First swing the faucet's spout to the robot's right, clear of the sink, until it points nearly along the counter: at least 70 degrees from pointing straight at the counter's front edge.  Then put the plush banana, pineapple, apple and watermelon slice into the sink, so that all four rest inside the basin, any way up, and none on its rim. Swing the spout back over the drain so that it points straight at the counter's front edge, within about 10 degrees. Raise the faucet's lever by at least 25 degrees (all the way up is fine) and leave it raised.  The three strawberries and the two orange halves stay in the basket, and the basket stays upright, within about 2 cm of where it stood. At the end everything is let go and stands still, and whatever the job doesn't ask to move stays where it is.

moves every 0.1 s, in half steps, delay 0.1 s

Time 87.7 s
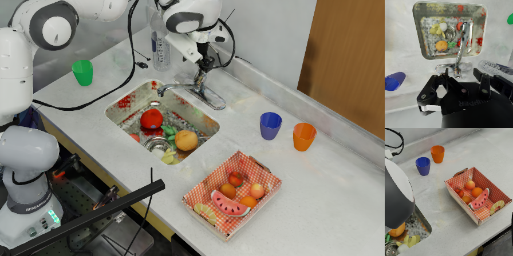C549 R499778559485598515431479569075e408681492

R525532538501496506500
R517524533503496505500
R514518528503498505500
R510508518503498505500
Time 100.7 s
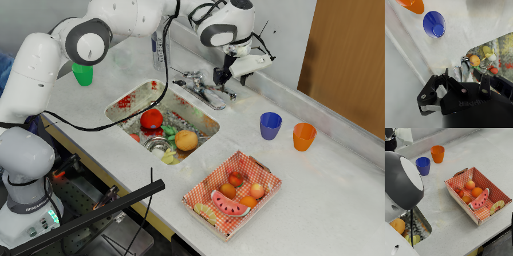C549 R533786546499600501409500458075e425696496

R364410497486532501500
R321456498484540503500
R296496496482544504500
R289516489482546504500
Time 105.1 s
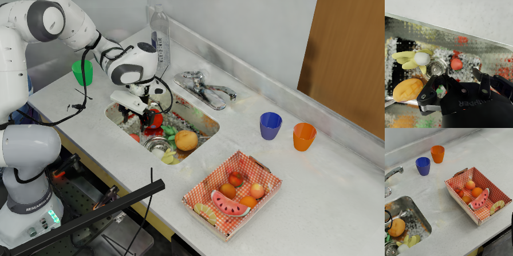C549 R443842545480596481413491549075e391692508

R499586488
R501568494
R504556499
R507540505
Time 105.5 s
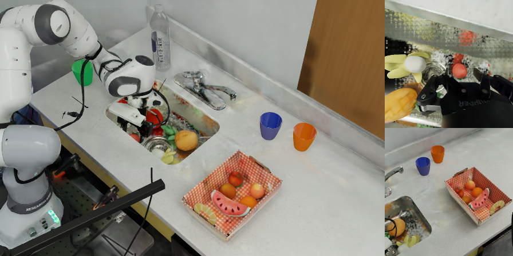C549 R441853541480596480413492549075e392698512

R510528508
R510520510
R510516510
R508514507
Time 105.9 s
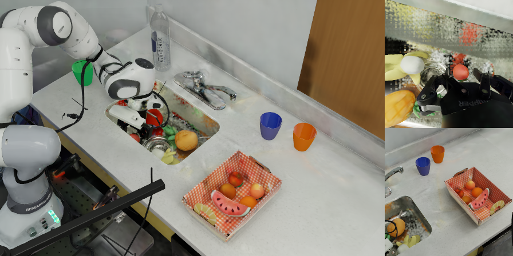C549 R442856542481596480413492549075e393700513

R505512503
R502508502
hold
hold
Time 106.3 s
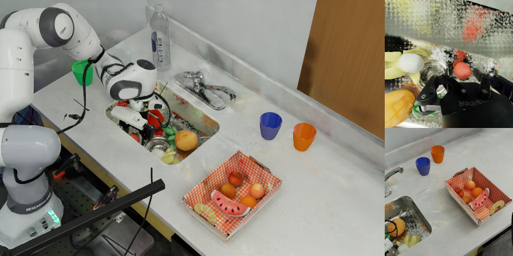C549 R443858542481596480413493549075e393702514

R496496499
R496494499
R496494499
R496494499
R496494499
R496494499
R496494499
R496494499498500500460
R496494499498500500460
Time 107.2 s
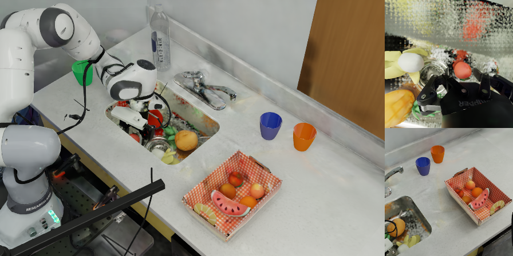C549 R443858542481596480413493549073e393703515

R498494498498500500460
R498494498500500500460
R500496498500500500460
R499496496498500498460
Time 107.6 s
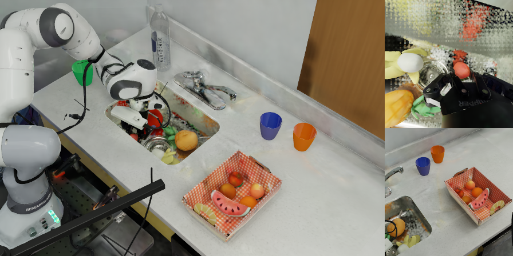C549 R442857543480596480413492549039e393702515

R499498496498500498463
R501498494498500498463
R501498494498500498463
R503498493
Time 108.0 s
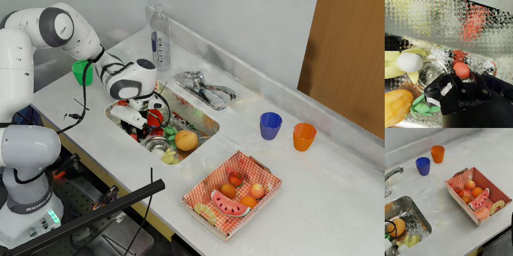C549 R442857543480596480413492549037e393702514

R503498495
hold
hold
hold
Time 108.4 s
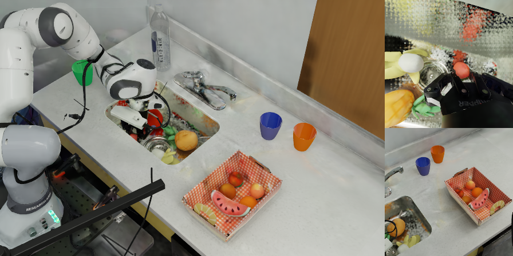C549 R442857542481596480413493549037e393702515

hold
hold
R503486503
R506474507
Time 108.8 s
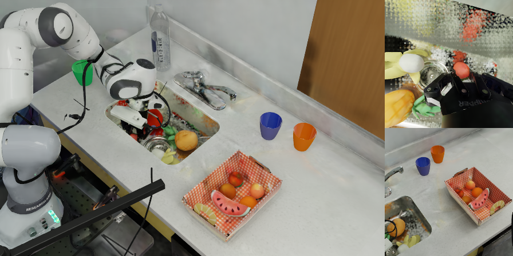C549 R442857542481596479413493549037e392702514

R512434516
R517400523
R523360532
R527334537
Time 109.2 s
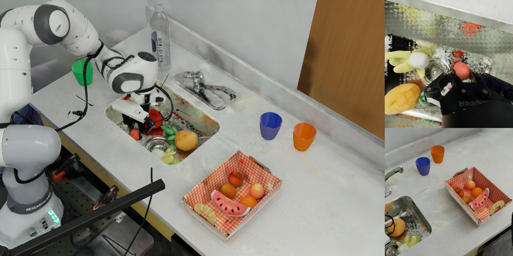C549 R445848544482596478413494548037e391697512

R527320539
R527316541
R525316542504504501490
R525318540502506498490
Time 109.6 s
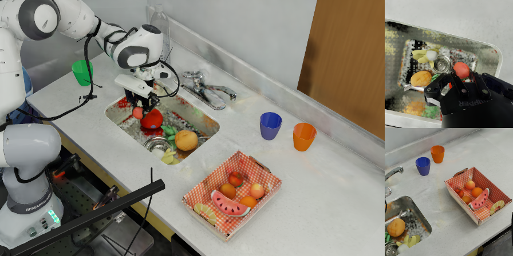C549 R450822548481596478413494549037e390685502

R523318532499510496490
R524318527499514494490
R541338489496516493490
R560358454496518491490
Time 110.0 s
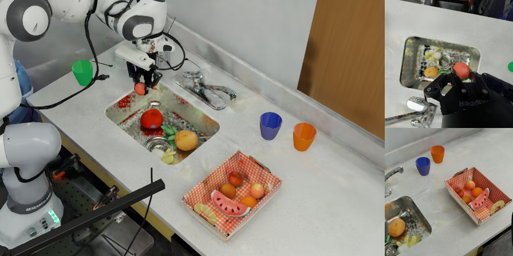C549 R454795551481596478416496554037e390675490

R578404409496518491490
R586442381498518492490
R585472365499516494490
R582488359499516494490
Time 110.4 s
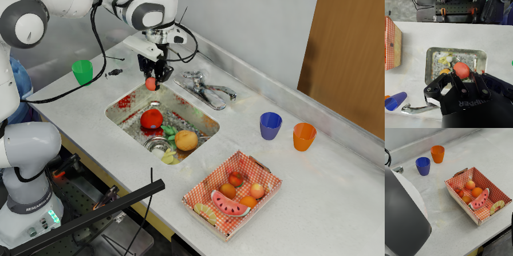C549 R467780535484596475422503562037e393669480

R583494363501514494490
R588494368502512491490
R595494371504512489490
R599494372506510489490
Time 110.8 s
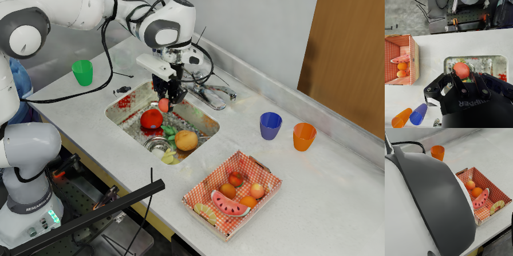C549 R479779510483594472429508569037e397666471

R603494373506510489490
R607494370506508489490
R611498369503506487490
R616502366501506485490
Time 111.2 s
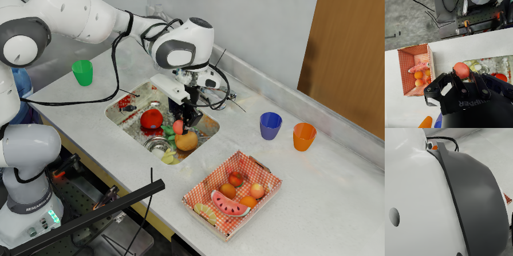C549 R490778489482595473435510575037e400665465

R619512363497506486490
R623522360495506485490
R623530369493506487490
R625536378493506487490
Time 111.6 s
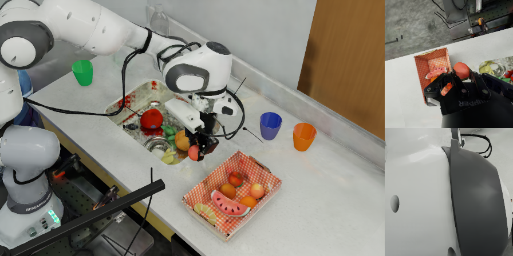C549 R502780465483595474442511580037e404666465

R615536401492504490490
R607536417492500490490
R589530448494498491490
R575524469496496491490
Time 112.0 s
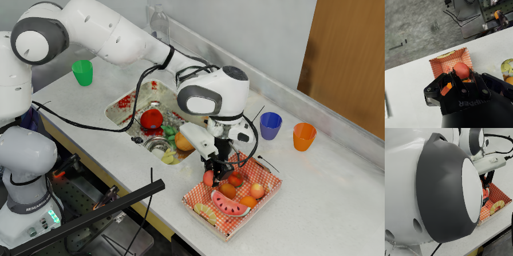C549 R514784444484595473449516584037e414672473

R562516493498494492490
R553510507501492494490
R548508514503490493490
R544506515503490493490
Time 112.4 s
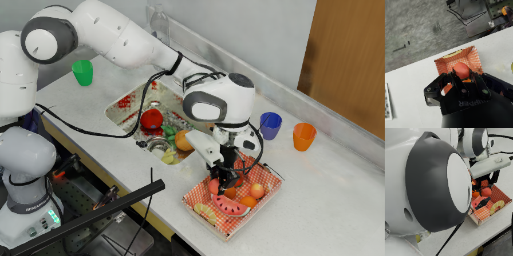C549 R517786440485594470450518585037e418675475

R542506513503492493490
R542506513503492493490
R535506509503492495490
R526506505502494498490
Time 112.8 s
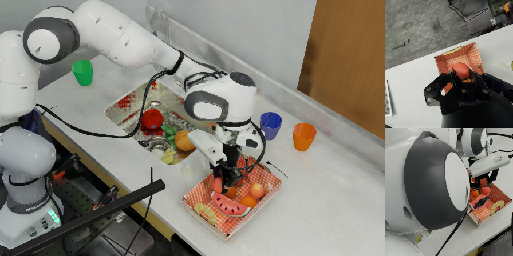C549 R520786442487595471448518584037e419676476

R515504501
R506500499
hold
R497498503
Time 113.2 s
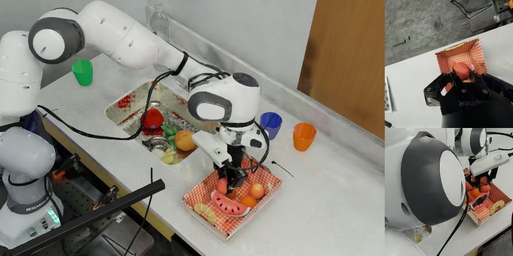C549 R523787442488595471447519582037e420678477

R497498503
R497498503
R496498501
R496498501
R497498503
R497498503
R497498503
R493508497
R490520494
R486546483
R484568473
R480586465
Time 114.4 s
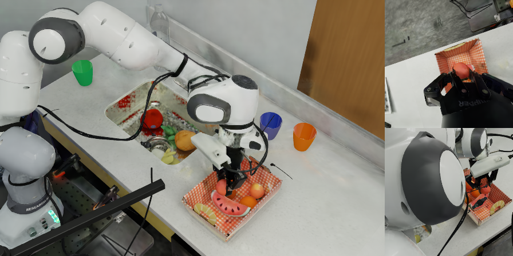C549 R522790441488595472447518583037e421678478

R481596459
R486590462
R488582466
R494570475
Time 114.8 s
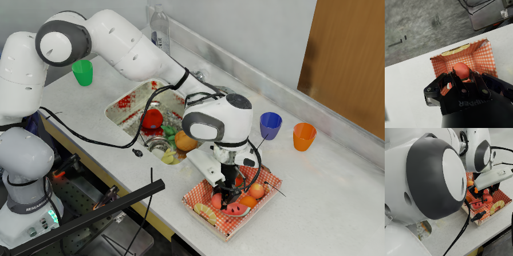C549 R519801437488596473447517583037e424681478

R498564480
R500560484
R500560484
R500554484
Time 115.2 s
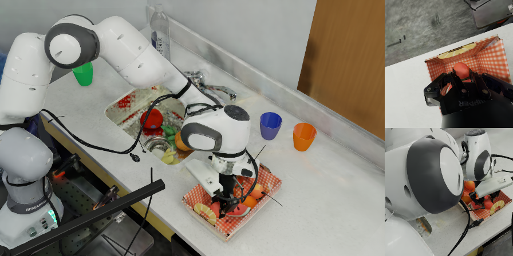C549 R519809435488596473447517583037e428684479

R500548484
R499534486
R500524490
R500516492
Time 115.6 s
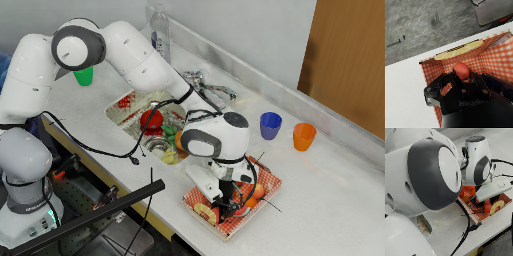C549 R518815434488595473447517583037e430687480

R502512491
R502512491
R502512491
R500510492
R501508494
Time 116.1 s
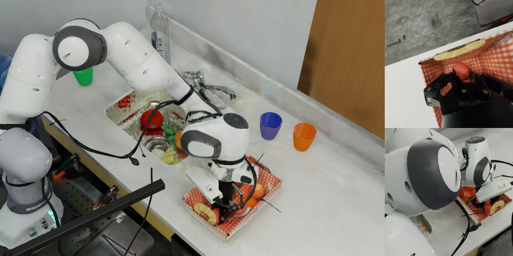C549 R518816434488595472447518583037e430687480

R501504496
hold
hold
hold
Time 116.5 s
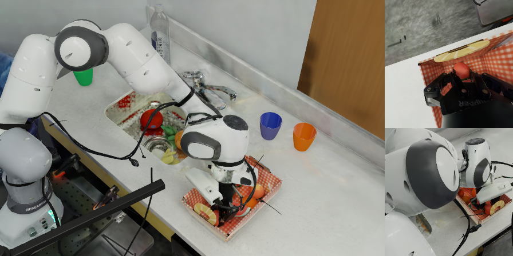C549 R518817433488595471447518583037e431688481

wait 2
R500498502500502500525
R500498500500502500525
R498498500500502500525
R498498500500500500517
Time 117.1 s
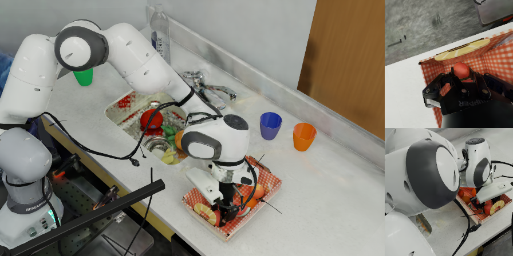C549 R519816433489595471447518583049e431688481

R498500500500500500508
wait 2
R499486504
R499472506
R504434518
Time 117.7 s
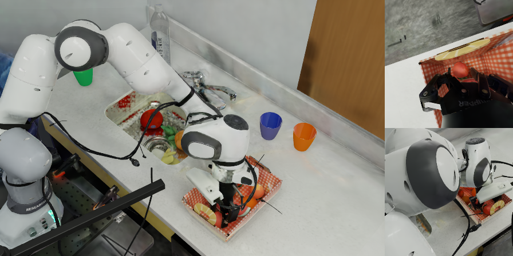C549 R519816433489595471447519583062e431688481

R506396527
R507386539497526497500
R506392546496552491500
R508414547495572487500
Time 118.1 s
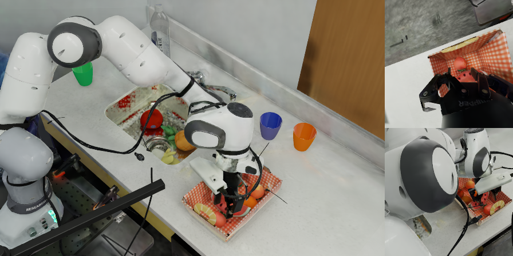C549 R523805437490596472452520585062e428685481

R510430547493582485500
R515442550492590483500
R519446551490592482500
R522450546488590482500
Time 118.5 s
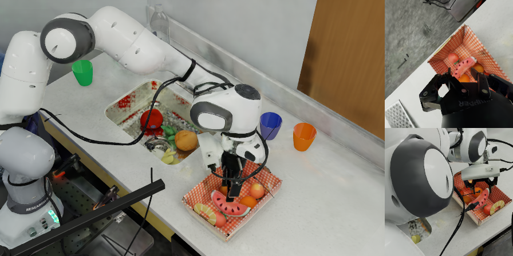C549 R525795444488597477491522597062e425684482

R524454544486586485500
R520462536487576487500
R517466529487564488500
R510474518488548492500
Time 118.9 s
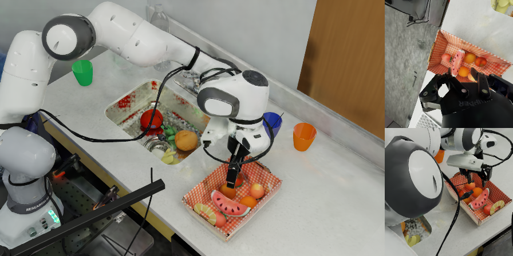C549 R529789450488597480528523593062e424686486

R503480514491536496500
R497486507492524500500
R495490503494514501500
R494492501494510501500
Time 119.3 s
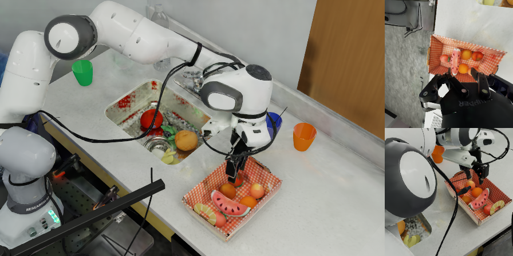C549 R531787453488597480546524585062e425688488

R492492502494508501500
R492492502495506503500
R492492502495506503500
R495494503496504501500
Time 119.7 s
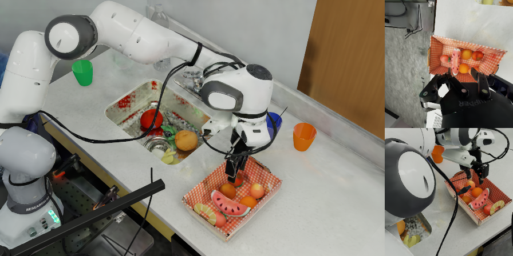C549 R531786453487597479548524584062e425688488

R496496501
hold
hold
hold
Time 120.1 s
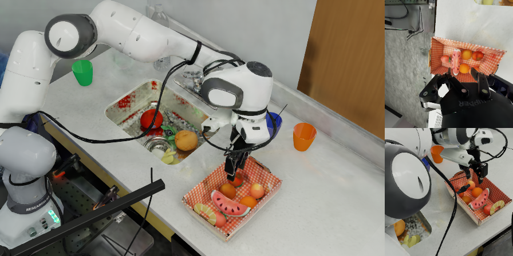C549 R531786453487597477549526583062e425689490

hold
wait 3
R495514497502500500493
R494526493504500499493
R491558486506500499495
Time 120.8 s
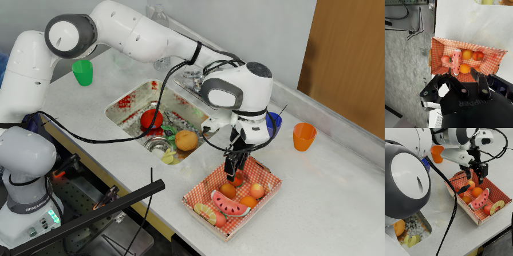C549 R530786453486597478550526583057e425689490

R491586477507500494500
R492604473507498494500
R493612469505496493500
R498602472503496495500
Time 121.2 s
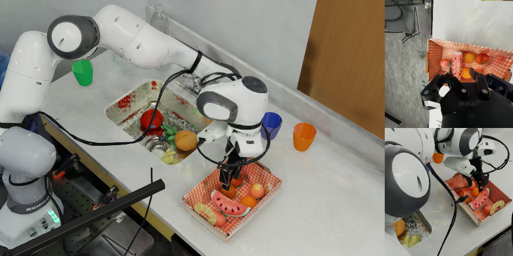C549 R527796451486597481553523582055e426691490

R501590477503494495500
R505578485501494496500
R507568486501494496500
R508556490501492496500
